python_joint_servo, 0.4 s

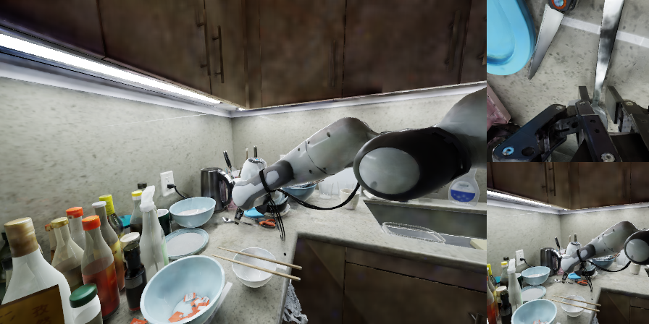R joints 0 69 -2 -54 3 150 -41, 889 -10 174, 45 -1 -89, -57 77 -29, 24. Camera 261 405 571, 79 -59 -15, -60 -80 -5
arm.servo_j([0.006, 1.201, -0.029, -0.947, 0.059, 2.619, -0.719])
arm.gripper.move(0.024)

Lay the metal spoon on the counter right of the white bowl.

arm.servo_j([0.005, 1.201, -0.026, -0.947, 0.059, 2.619, -0.719])
arm.gripper.move(0.000)
